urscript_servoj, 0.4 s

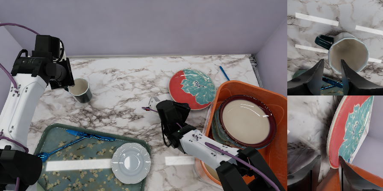R joints 29 121 68 9 35 -54, 473 -175 36, 79 -22 -57, 52 -27 81, 32. L joints -3 134 135 -61 -7 -15, 538 291 143, 49 11 -86, 24 -97 1, 31. Camera 159 -2 772, 45 -1 -89, -1 -100 0
servoj([0.5077, 2.1048, 1.1863, 0.1533, 0.6180, -0.9403]) # right
rq_move(163) # right
servoj([-0.0536, 2.3378, 2.3593, -1.0704, -0.1243, -0.2660]) # left
rq_move(165) # left

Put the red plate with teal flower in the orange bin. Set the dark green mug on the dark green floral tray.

servoj([0.4845, 2.1356, 1.2174, 0.1769, 0.5998, -0.9644]) # right
rq_move(168) # left
